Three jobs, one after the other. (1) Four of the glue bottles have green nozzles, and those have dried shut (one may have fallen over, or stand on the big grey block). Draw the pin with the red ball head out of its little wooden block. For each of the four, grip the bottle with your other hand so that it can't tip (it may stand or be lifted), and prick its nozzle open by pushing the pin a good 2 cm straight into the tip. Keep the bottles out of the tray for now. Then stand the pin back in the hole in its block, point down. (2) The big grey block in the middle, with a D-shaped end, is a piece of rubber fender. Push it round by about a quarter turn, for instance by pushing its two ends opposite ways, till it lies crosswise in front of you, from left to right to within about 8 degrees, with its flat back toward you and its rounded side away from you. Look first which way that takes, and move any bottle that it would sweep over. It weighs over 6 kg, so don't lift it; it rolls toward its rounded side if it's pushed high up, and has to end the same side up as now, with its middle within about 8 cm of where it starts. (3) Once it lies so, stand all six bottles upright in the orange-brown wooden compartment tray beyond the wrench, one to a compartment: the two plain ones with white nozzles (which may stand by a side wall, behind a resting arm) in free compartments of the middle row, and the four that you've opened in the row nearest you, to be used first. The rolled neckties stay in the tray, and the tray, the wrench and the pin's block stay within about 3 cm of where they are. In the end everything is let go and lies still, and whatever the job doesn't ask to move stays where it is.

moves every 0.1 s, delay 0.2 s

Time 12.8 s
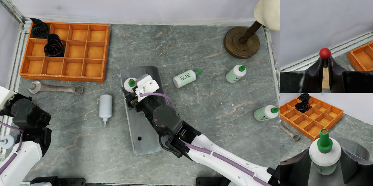C574 R493661308444510582582499557050 L386671302416507553553497584008

L539486508496519501492
L541485508497520501492
L542483509497520501492
L540484508498519501492
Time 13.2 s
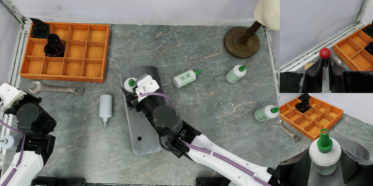C574 R493661308444510582582499557050 L396666303425507566566498575008

L542482509498520502492
L543481507499520502492
L541482507499519502492
L544479507500520501492
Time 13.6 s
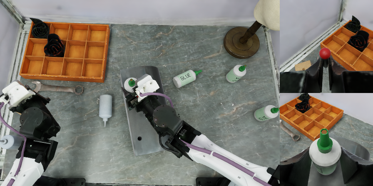C574 R493661308444510582582499557050 L409661306440506580580499560008

L544478507499520501492
L543478507499519501492
L545476507500520501492
L545477506500520501492
